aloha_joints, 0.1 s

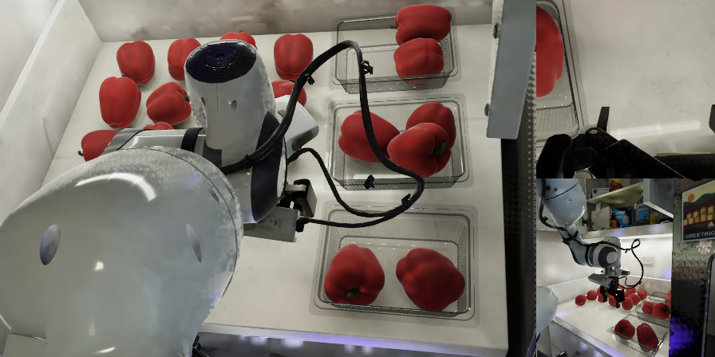R joints 20 -18 -28 -153 -6 141 8, 416 -34 111, 7 9 -99, 20 98 10, 87. Camera -34 -200 848, 57 18 -80, 1 -98 -21
[0.357, -0.317, -0.495, -2.677, -0.107, 2.457, 0.145, 1.00]

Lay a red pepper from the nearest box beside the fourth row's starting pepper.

[0.251, -0.339, -0.468, -2.666, -0.204, 2.399, 0.297, 1.00]
